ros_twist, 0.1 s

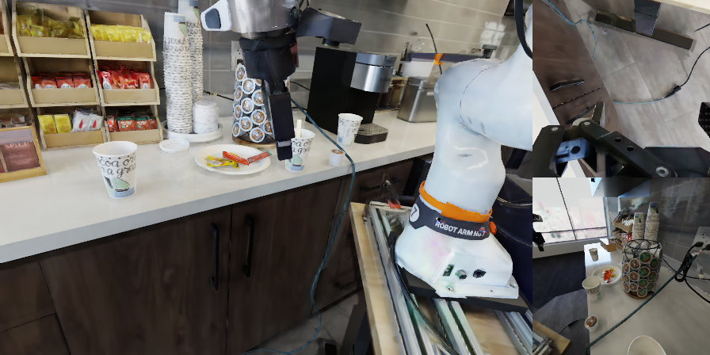R -84 322 215, 19 -20 -96, -95 -28 -13, 87. Camera -521 286 376, 89 11 -45, 17 -98 9

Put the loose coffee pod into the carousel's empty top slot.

twist: {linear: {x: 0.258, y: -0.081, z: -0.012}, angular: {x: -0.13, y: 0.14, z: -0.68}}
gripper: {position: 0.087}
